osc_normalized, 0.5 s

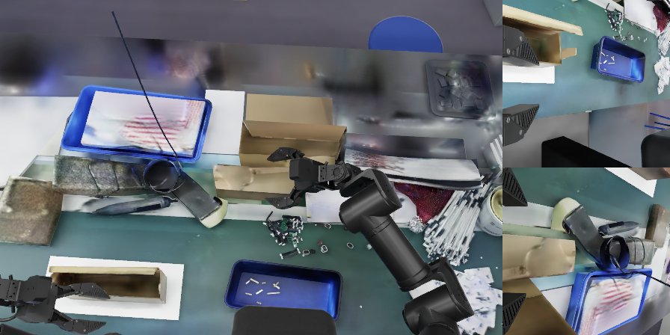R 522 17 134, 15 73 -67, 98 -1 21, 102. L 155 378 191, 1 -72 -70, -100 -2 0, 50. Camera 41 44 1284, 41 1 -91, 5 -100 1

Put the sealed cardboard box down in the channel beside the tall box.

done
